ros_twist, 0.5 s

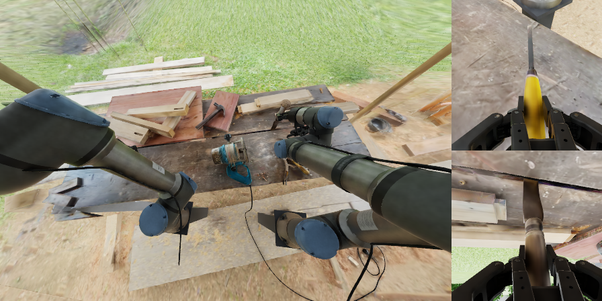R 587 -247 161, 62 28 -73, -39 92 2, 30. L 267 588 66, -40 -54 -74, -80 60 0, 26. Camera 74 -7 764, 40 9 -91, 9 -99 -6

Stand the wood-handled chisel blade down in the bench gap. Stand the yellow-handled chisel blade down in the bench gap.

right_twist: {linear: {x: 0.000, y: -0.001, z: -0.017}, angular: {x: 0.00, y: 0.00, z: 0.00}}
right_gripper: {position: 0.000}
left_twist: {linear: {x: 0.000, y: 0.000, z: 0.000}, angular: {x: 0.00, y: 0.00, z: 0.00}}
left_gripper: {position: 0.000}
